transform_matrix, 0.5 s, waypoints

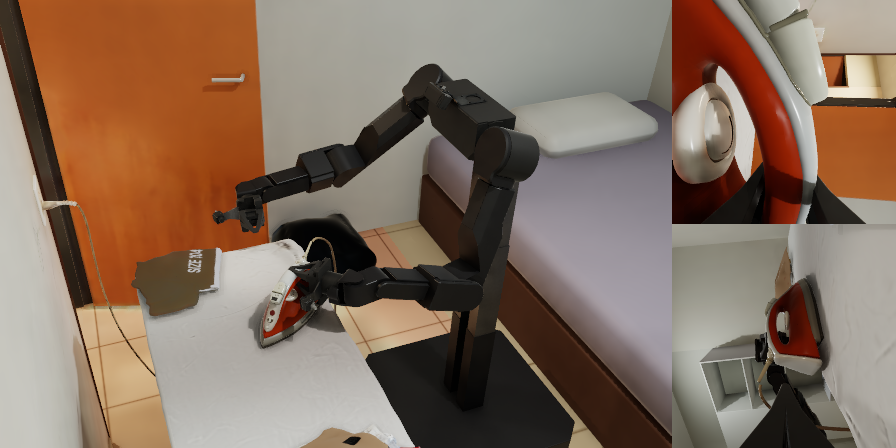R 580 -80 79, 11 99 -4, -8 -3 -100, 0. L 546 165 99, 67 -73 -8, 4 -7 100, 24. Camera 918 1483 1181, -28 -77 -56, -94 34 0
right matrix: 0.991 -0.075 0.110 0.580 -0.112 -0.033 0.993 -0.080 -0.071 -0.997 -0.041 0.079; gripper: 0.000
left matrix: 0.737 0.038 0.675 0.546 0.676 -0.067 -0.734 0.165 0.018 0.997 -0.075 0.099; gripper: 0.024

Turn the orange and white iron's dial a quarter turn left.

right matrix: 0.991 -0.075 0.109 0.580 -0.112 -0.033 0.993 -0.079 -0.071 -0.997 -0.042 0.079
left matrix: 0.891 -0.062 0.449 0.533 0.447 -0.040 -0.894 0.049 0.074 0.997 -0.008 0.135; gripper: 0.000
